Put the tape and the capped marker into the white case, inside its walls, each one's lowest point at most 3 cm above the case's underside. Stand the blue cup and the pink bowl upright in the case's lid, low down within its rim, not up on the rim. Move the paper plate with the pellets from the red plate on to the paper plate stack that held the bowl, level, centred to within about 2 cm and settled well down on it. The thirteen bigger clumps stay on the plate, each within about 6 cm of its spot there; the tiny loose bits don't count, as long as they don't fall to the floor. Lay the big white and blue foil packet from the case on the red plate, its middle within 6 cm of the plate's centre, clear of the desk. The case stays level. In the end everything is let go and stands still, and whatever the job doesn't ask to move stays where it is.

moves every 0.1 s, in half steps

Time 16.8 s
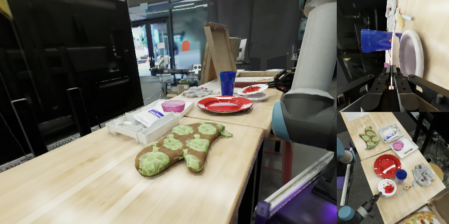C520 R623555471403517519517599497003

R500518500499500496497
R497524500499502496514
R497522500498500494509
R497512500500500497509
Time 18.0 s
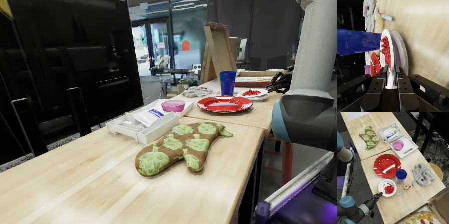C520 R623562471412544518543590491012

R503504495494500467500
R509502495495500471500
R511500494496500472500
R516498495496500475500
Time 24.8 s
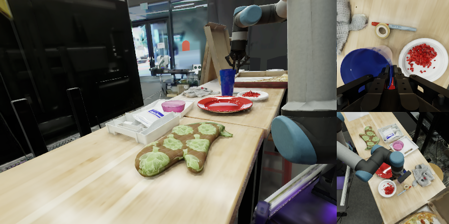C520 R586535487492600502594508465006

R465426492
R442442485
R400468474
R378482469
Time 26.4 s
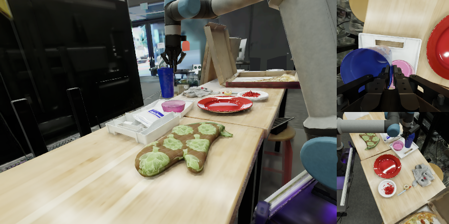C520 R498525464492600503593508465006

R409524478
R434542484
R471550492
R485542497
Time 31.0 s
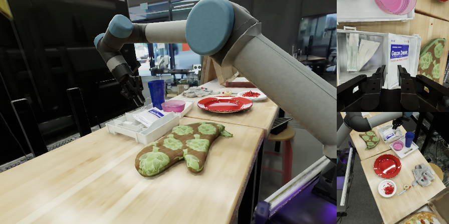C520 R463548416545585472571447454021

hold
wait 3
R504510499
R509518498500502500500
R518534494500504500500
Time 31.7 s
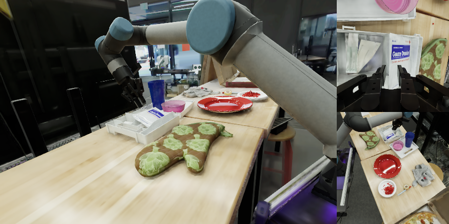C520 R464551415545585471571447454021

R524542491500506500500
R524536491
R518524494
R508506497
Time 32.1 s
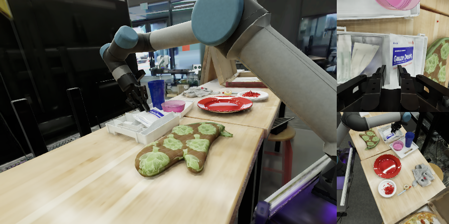C520 R468558414545584470570446453021

R504500499
R501492502
R501494502
R501494502
R501494502
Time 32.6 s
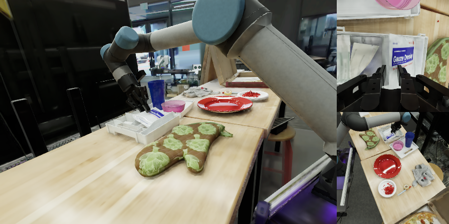C520 R468558414545584470570446453021

R501494502
R501496502
hold
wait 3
R503494498500500500492
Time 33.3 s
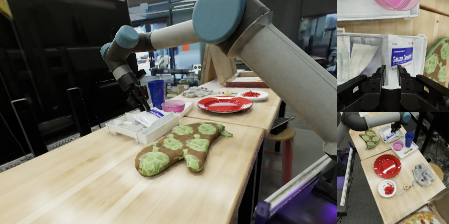C520 R468557414544585470570447453021

R507490492500500500492
R511484488499500498492
R514482486
R519478485496500495500
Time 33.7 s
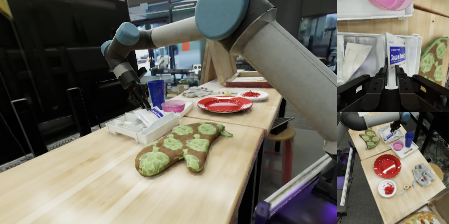C520 R470554412545584470570446453013

R522476483496500495500
R520480484495500494487
R516484485498500497487
R511486488498500497487
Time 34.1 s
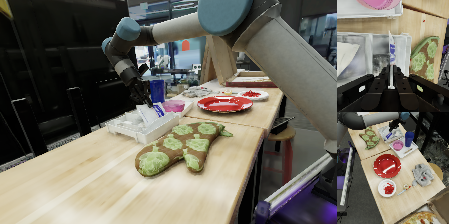C520 R473551410547582468568443454004

R511486491
R509478493
R509470493
R506442495
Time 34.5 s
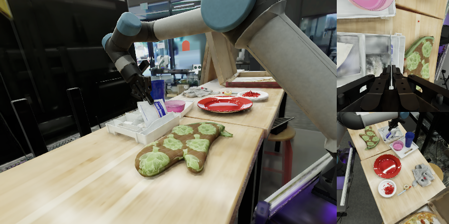C520 R475546408548582467568442454002

R503418500
R518418514500504500498
R537438524499508498498
R574474546498516497498
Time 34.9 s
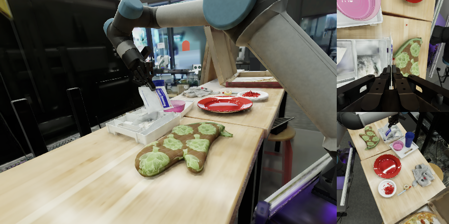C520 R480533411547581465566442452002

R597492558499522498498
R620508571499526498498
R625508574498528497498
R629510576495528497498
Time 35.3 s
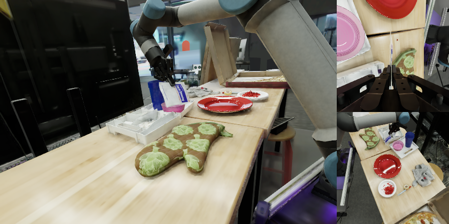C520 R501534423542580457557440443002

R631510578493526495498
R629518576492524493498
R629524576490522490498
R628536575484518487498
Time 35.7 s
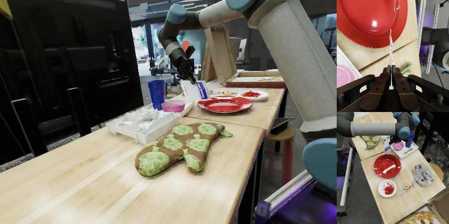C520 R524537437537576447545435439002

R628540575480514485498
R623554571476510483498
R620560571474508483498
R601560560474504483498
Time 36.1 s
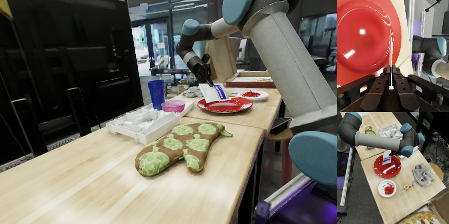C520 R544544448540566436535425445002

R587554551475502484498
R555540533483500488498
R537530524488500492498
R514518512495500497498
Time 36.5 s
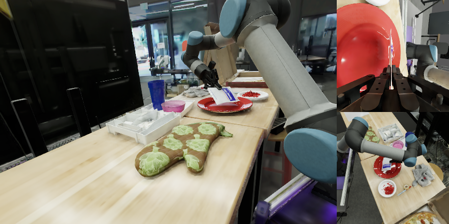C520 R556551456544554428528416454002

R508512507
R501508502
R500508500
R500508500
R500506500
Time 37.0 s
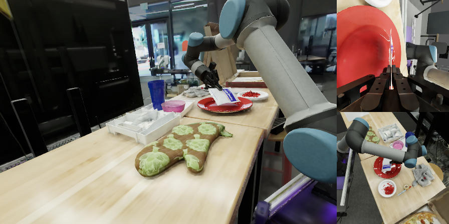C520 R556552456544554428528416454002

hold
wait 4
R500508500
R500516500
R500522500500500500516
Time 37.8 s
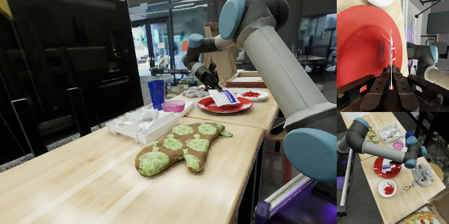C520 R557554456544553428528415454002

R500522500500500500516
R500514500500500500516
R500506500500500500505
R498506504504500502500
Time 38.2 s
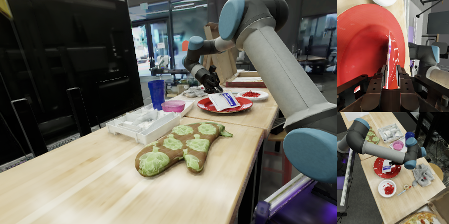C520 R556556456544554428528416454018

R496512508507500505500
R491516515512500508500
R488512517515500509500
R484502525513500507500
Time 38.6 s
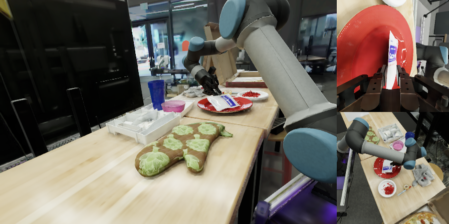C520 R555560459542560432531420449018

R481492528508500504500
R481486528
R482488522
R488492514
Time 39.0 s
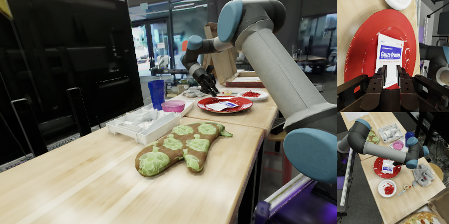C520 R552558464541562433532421447018

R492494506
R497496500
R497496500
R497496500
R497496500
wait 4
R501490504505500503500
R502482509509500505500
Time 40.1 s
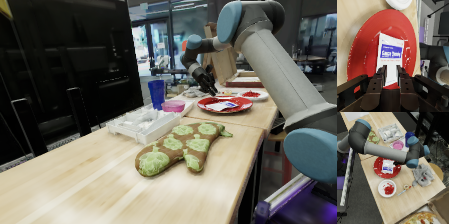C520 R552557464541563434533423446018

R510462525522498515500
R517448538532496521500
R537450563545484531500
R552462579551476536500
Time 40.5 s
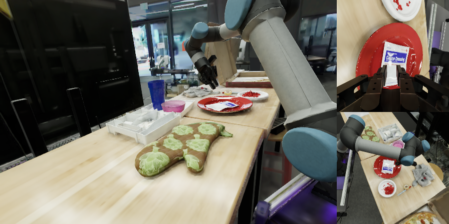C520 R555550473533581452547441434018

R574484597557462536500
R585498601558456531500
R590510604559450522540
R590508604559450520540
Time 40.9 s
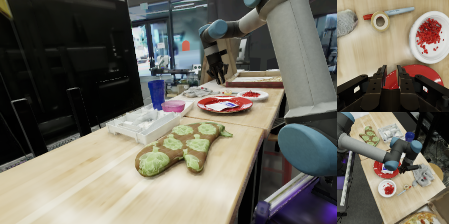C520 R569550491524597493574477436025

R580514595552456515540
R572518581547462511530
R551538554532474505517
R536554535522482503500
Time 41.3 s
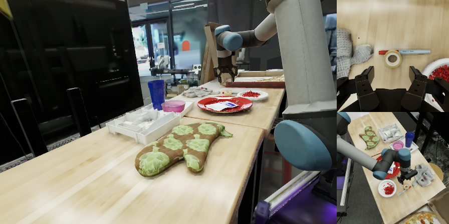C520 R580554505516596524587498451062

R517552515510492500500
R511542504
R506524498
R505516496
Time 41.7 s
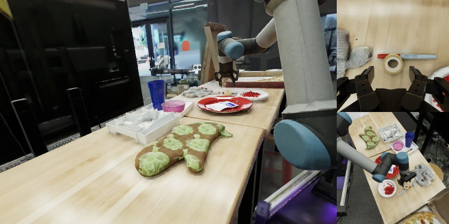C520 R581560506515595528589500453062

R503508498
R503508498
R504508499
R504508499
R504506499
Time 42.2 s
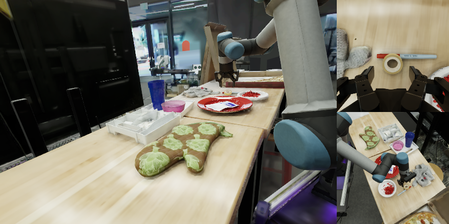C520 R582560506515595528588500453062

R502504499
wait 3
R502510503
R504518505
R506536511498502501500
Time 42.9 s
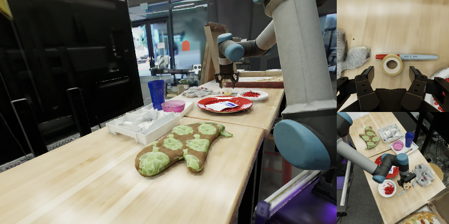C520 R582562507515595528588500453062

R507546512
R507544512
R505530509
R501514504
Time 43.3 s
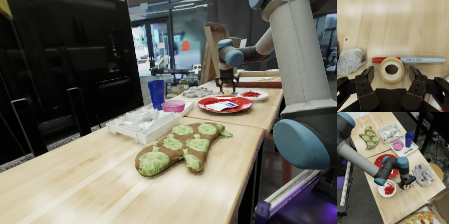C520 R583569509515595527588500452062

R501506502
hold
hold
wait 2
R500498500498500501460
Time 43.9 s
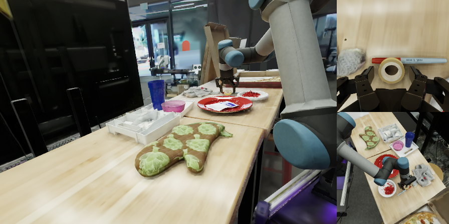C520 R583570509515595527588500452061

R500498500498500501460
R500498500500500500460
R498498501502500499460
R498488497500500500460
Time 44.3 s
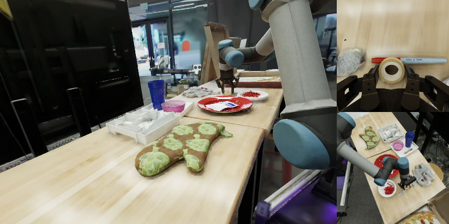C520 R583570509515595527588500452042

R495478494500500500460
R484454482497500502460
R472434474495500504490
R447414455489500506490
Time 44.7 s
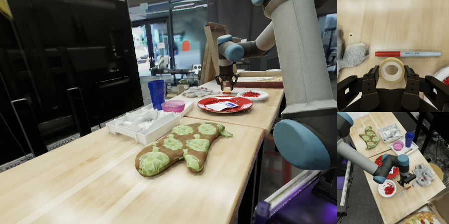C520 R581565506514596524588499452042

R431408442486500508490
R409428424486502511490
R400454413489504512490
R390478403489504509490
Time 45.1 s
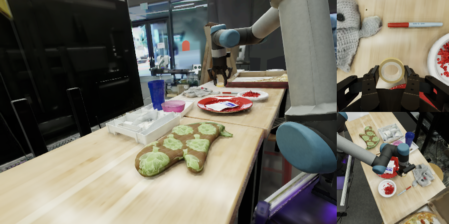C520 R567553493508599515587500451042

R389484399489504509490
R391488398489504509490
R391488398487504510490
R391490398487504510490
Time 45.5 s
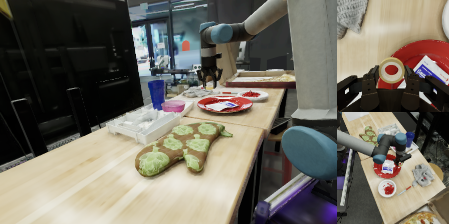C520 R545552473502600506586501448042

R390490396487504510490
R391492395489504509490
R391490395488504507490
R391492395488504507490
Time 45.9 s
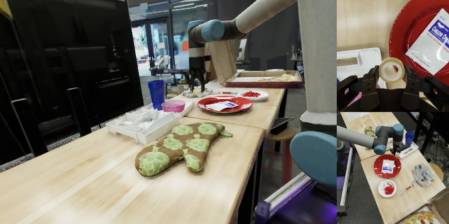C520 R528551457498600499584502446042

R391490395486506508490
R392490396487506510490
R392490396487506510490
R391488398489504509490
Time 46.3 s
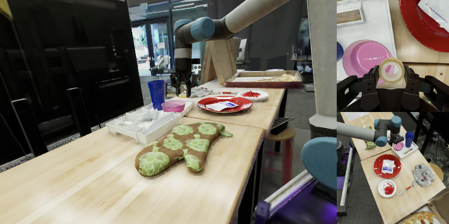C520 R507551437491599490582501443042

R391488395488504507490
R396490401488504507490
R402494409488504507490
R423500428489502506490
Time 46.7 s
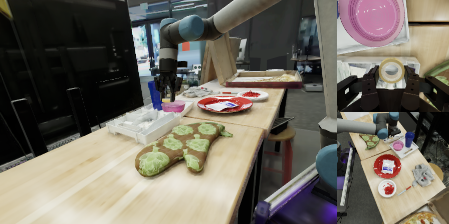C520 R491550421487598483581500441042

R438504444492502503490
R466514471
R480520485
R495516497
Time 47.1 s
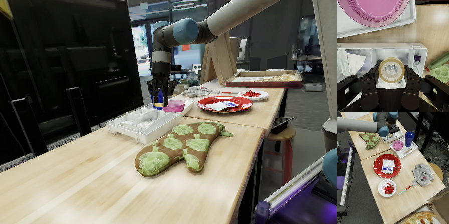C520 R483552414485597480580500440042

R496506495
hold
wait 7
R503512500500498500490
R506522501498496501490
